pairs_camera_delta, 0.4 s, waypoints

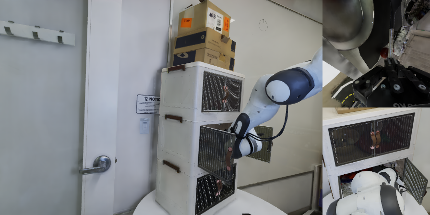R 423 266 1050, 2 60 80, -11 -80 59, 9. Camera 628, 5 -100 -4

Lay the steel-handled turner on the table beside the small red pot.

position x=+5 y=-20 z=-40 rotation rx=+4.7 ry=+4.0 rz=-2.0 grip=-8
